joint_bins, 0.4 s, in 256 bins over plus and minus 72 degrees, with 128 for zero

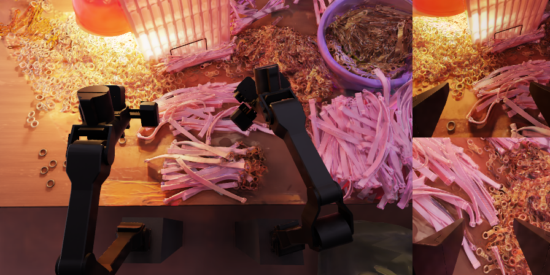R joints 16 94 84 -43 5 -34, 421 -131 193, 60 7 -80, 61 -69 39, 51. L joints -1 69 75 -43 0 0, 355 225 285, 79 -2 -61, -2 -100 0, 86. Camera 45 11 879, 34 1 -94, 1 -100 0

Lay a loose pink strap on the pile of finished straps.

142 169 165 113 137 87 89 128 128 128 128 128 128 254
